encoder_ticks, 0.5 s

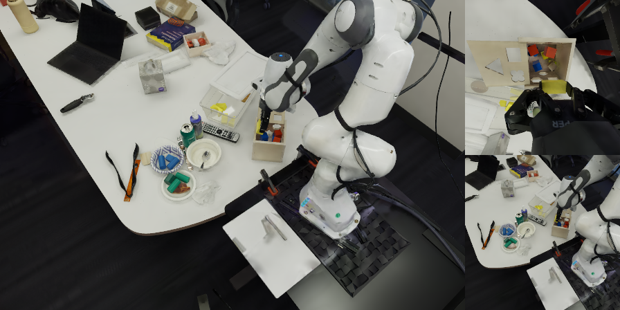R joints -63 23 43 -152 -30 163 -40, 395 -55 182, -1 14 -99, -72 69 10, 60. Camera -230 566 1274, 44 -33 -83, -59 -80 0
1326,2310,2539,319,1706,3905,1589,60

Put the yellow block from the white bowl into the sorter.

1306,2282,2550,309,1712,3883,1573,19
